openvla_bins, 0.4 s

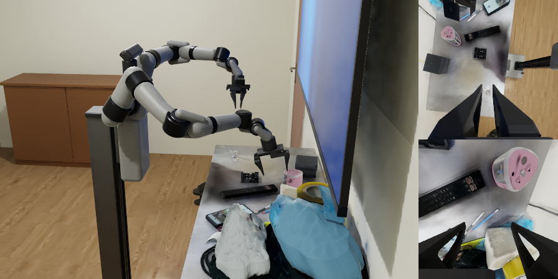R 256 120 1752, 25 93 28, 96 -20 -17, 89. L 128 -148 1988, 0 99 -11, -100 -1 -2, 19. Camera 836, 0 -94 -34

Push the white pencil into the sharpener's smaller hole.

109 141 95 184 187 146 255 128 128 128 128 128 128 55
